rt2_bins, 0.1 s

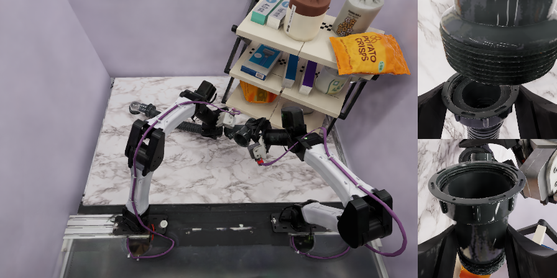R 304 -119 198, 33 80 -50, 41 35 84, 48. L 369 -5 101, -8 -64 -77, -95 29 -15, 67. Camera -156 39 940, 50 0 -87, -1 -100 0

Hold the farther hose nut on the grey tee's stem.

0 129 129 127 127 127 129 243 127 128 129 126 129 127 180
